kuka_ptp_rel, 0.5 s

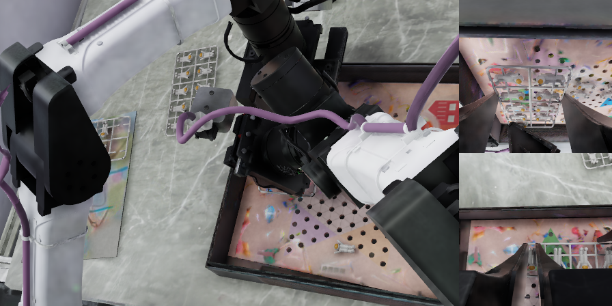R joints 48 112 65 7 -33 -24, 264 104 60, 2 84 -54, 100 -4 -1, 10. L joints -31 135 118 -74 1 -28, 356 70 51, -2 -2 -100, -4 -100 2, 76. Camera 2 -200 718, 36 44 -82, 21 -90 -39

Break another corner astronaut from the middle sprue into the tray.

R: PTP_REL {A1 -4.79, A2 -14.39, A3 -16.57, A4 1.28, A5 -3.65, A6 -3.98}
R: GRIP(0.0)
L: PTP_REL {A1 -0.41, A2 -0.23, A3 -0.34, A4 0.24, A5 0.66, A6 -0.40}
L: GRIP(35.7)
